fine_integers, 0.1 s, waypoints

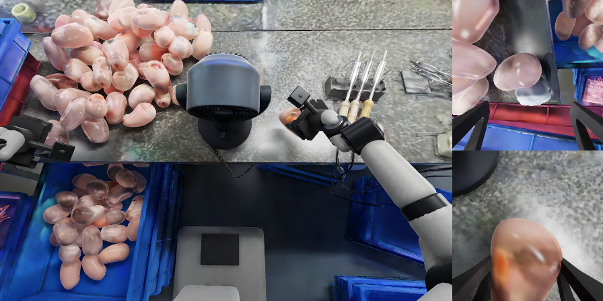R 521 -258 87, 45 38 -80, 76 -64 13, 57. L 403 460 162, 26 32 -91, -95 26 -17, 75. Camera 201 -62 705, 33 3 -94, 2 -100 -2
52083,-25764,8721,-25535,-12595,-9105,5718,40344,45963,16190,-16895,21453,1288,7459

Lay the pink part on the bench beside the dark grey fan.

55640,-25841,8345,-25588,-12399,-9156,3594,40362,45933,16153,-16932,21558,1387,7590
